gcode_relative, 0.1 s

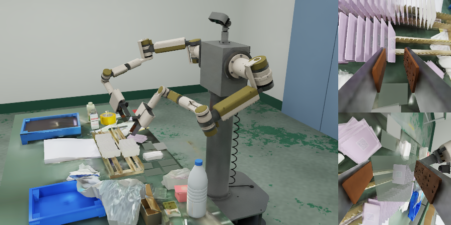R 538 -204 154, -28 72 -63, -10 63 77, 62. L 538 -43 120, 52 -18 -83, 1 -97 22, 25. Camera 941 1678 880, -32 -88 -34, -94 34 0

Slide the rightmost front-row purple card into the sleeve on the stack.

T1 G91 G1 X2.1 Y3.7 Z1.7 A0.5 B1.1 C-1.4 S50.6
T2 G91 G1 X0.0 Y0.0 Z0.0 A0.0 B0.0 C0.0 S24.6
